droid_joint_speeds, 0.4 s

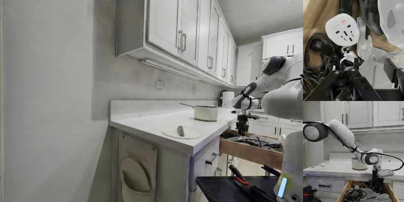R joints -49 44 26 -92 -23 129 -92, 605 -320 -104, -2 1 -100, -97 25 2, 43. Camera -343 581 192, 99 -11 -4, -11 -99 4

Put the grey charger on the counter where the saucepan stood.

[0.03, -0.01, -0.04, -0.01, 0.05, 0.02, -0.02, 0.50]
